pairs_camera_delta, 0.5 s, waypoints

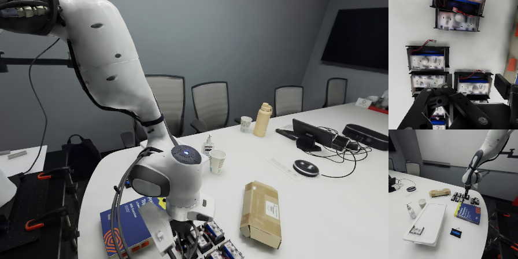R -48 359 583, -9 89 45, -57 -42 71, 69. Camera 664, 8 -89 -45

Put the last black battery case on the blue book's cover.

position x=-115 y=-97 z=+150 rotation rx=-0.5 ry=+1.1 rz=+0.7 grip=-3
